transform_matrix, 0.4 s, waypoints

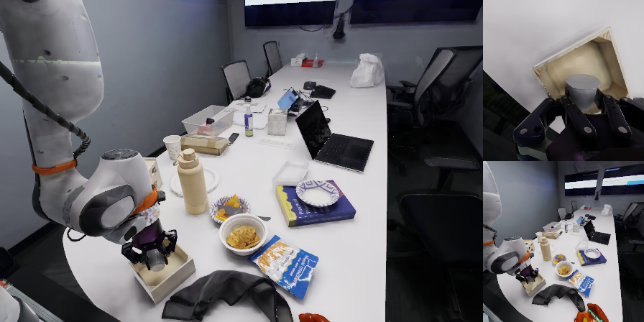R 291 -7 70, -2 -1 -100, 70 -72 -1, 43. Camera 27 -415 645, 76 38 -53, 42 -91 -5
matrix: 0.717 0.696 -0.024 0.291 0.696 -0.718 -0.008 -0.007 -0.023 -0.011 -1.000 0.070; gripper: 0.043

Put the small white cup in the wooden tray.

matrix: 0.706 0.708 0.002 0.304 0.708 -0.706 0.006 -0.006 0.006 -0.003 -1.000 0.040; gripper: 0.003
